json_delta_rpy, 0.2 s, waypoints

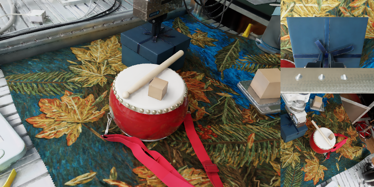R 439 -161 121, 0 1 -100, -99 -17 0, 9. Camera 850 320 445, -45 -59 -67, -82 56 6

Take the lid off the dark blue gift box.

{"arm": {"position": {"x": 0.1, "y": 0.0, "z": 7.2}, "rotation": {"roll": -0.1, "pitch": -0.2, "yaw": -0.2}, "grip": 0.00}}
